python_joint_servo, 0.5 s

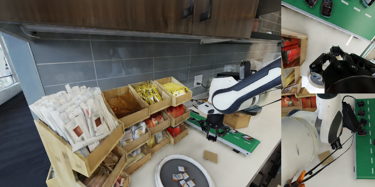R joints 4 -13 -19 -150 -5 138 -122, 406 -108 75, -1 1 -100, -94 -34 1, 36. Camera 167 491 528, 81 -49 -32, -53 -85 -4
arm.servo_j([0.071, -0.222, -0.339, -2.617, -0.090, 2.410, -2.125])
arm.gripper.move(0.036)

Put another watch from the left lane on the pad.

arm.servo_j([0.162, -0.246, -0.314, -2.782, -0.120, 2.555, -2.326])
arm.gripper.move(0.000)
